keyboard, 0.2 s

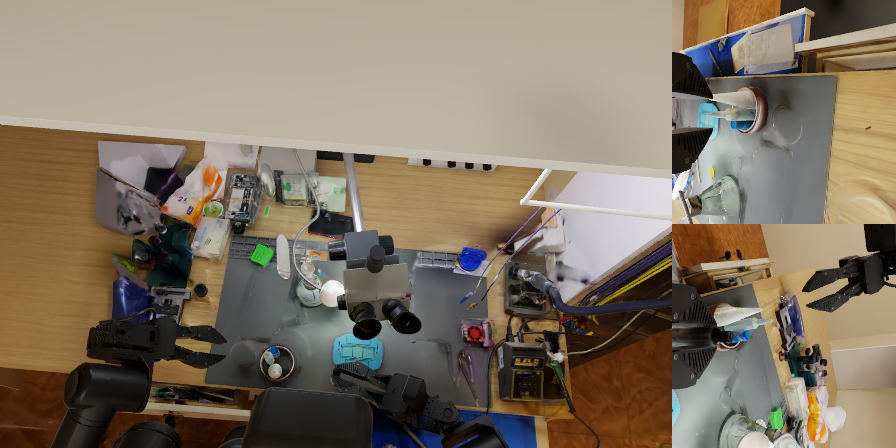R 27 1177 187, -87 32 37, 43 13 89, 18. L -237 1123 232, 69 72 2, -3 0 100, 28. Camera 1275, 1 90 43, 100 -2 0

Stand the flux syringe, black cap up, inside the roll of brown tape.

R> a8 r5 s2 i6 q2 l1 x18
